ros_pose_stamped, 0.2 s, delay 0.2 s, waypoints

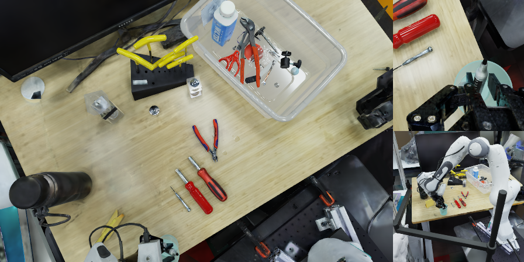R 304 332 68, -23 -43 -87, -88 47 0, 27. Camera 433 150 746, 12 -10 -99, -59 -81 0
pose: {position: {x: 0.3041, y: 0.3323, z: 0.0677}, orientation: {x: 0.498, y: -0.830, z: 0.128, w: 0.216}}
gripper: {position: 0.0273}

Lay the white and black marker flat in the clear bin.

pose: {position: {x: 0.3041, y: 0.3325, z: 0.0670}, orientation: {x: 0.499, y: -0.829, z: 0.129, w: 0.217}}
gripper: {position: 0.0002}
